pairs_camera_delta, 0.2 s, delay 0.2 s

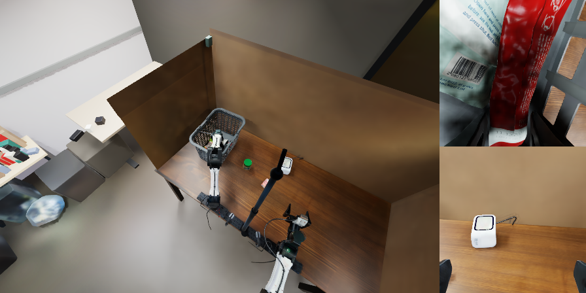R 484 390 1031, 43 -75 50, 90 36 -23, 104. L 41 62 1443, 35 56 75, 89 6 -45, 34. Camera 1274, 0 -57 -82

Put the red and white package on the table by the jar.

R: position x=+0 y=+0 z=+0 | L: position x=+1 y=-3 z=-1 rotation rx=+0.2 ry=-0.2 rz=-0.4 grip=-14
